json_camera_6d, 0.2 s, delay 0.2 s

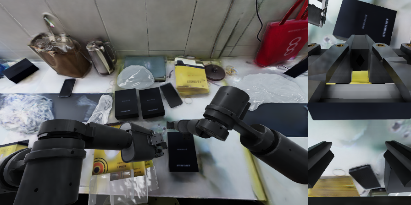R 131 108 580, 3 16 99, -100 1 3, 69. L 32 164 450, 50 35 79, 25 82 -52, 0. Camera 635, -3 -49 -87
{"right": {"position": [0.131, 0.108, 0.580], "rotation": [0.004, 0.988, -0.155, -0.999, 0.009, 0.030], "gripper": 0.069}, "left": {"position": [0.032, 0.164, 0.450], "rotation": [0.831, -0.455, -0.321, 0.245, 0.817, -0.522], "gripper": 0.000}}

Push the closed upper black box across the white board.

{"right": {"position": [0.130, 0.113, 0.587], "rotation": [0.008, 0.988, -0.155, -0.999, 0.013, 0.030], "gripper": 0.070}, "left": {"position": [0.025, 0.154, 0.437], "rotation": [0.839, -0.447, -0.310, 0.248, 0.822, -0.513], "gripper": 0.000}}
